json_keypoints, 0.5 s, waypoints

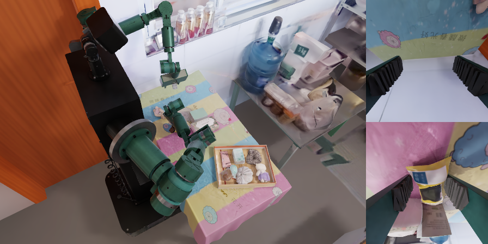R 282 70 23, 30 10 -95, -18 98 4, 50. L 349 321 162, 8 48 -88, -99 12 -2, 79. Camera -75 -649 1230, 27 52 -81, 89 -46 0
{"right": {"points": [246.8, 58.2, 137.5, 288.7, 35.5, 22.0, 276.0, 103.9, 24.9]}, "left": {"points": [339.9, 263.5, 266.8, 300.0, 326.9, 160.6, 398.7, 314.7, 162.8]}}

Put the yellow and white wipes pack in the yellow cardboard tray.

{"right": {"points": [248.2, 60.1, 136.8, 293.8, 39.2, 22.3, 278.0, 106.9, 24.9]}, "left": {"points": [339.9, 263.7, 266.7, 299.8, 327.1, 160.6, 399.0, 314.8, 162.8]}}
